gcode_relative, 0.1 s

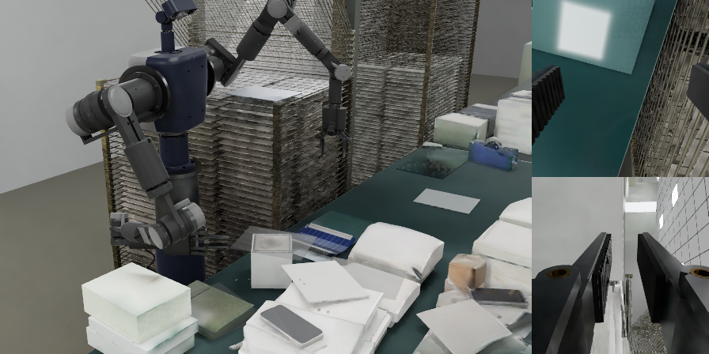R 252 -162 125, 94 34 0, 0 0 100, 18. L 461 408 260, 1 -2 -100, -100 2 -1, 75. Camera 943 -1677 951, -32 88 -34, 94 34 0

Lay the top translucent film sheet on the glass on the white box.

T1 G91 G1 X1.7 Y1.7 Z2.3 A0.3 B0.1 C-0.1 S19.3
